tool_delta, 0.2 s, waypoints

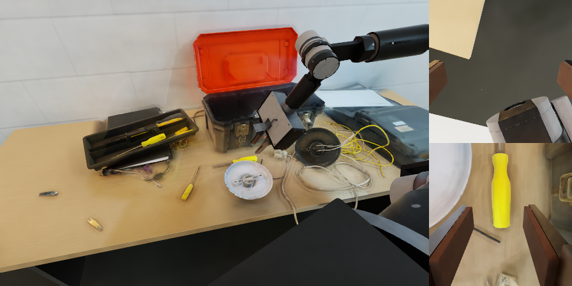R 135 442 475, -34 93 15, -21 -23 95, 32. L -612 261 76, -1 100 -1, 50 0 -86, 74. Base. Head -30 42. Camera 539, 0 67 74, 100 0 0

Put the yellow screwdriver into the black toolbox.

R493500510500499500501 L500500500 B500500500 E505500
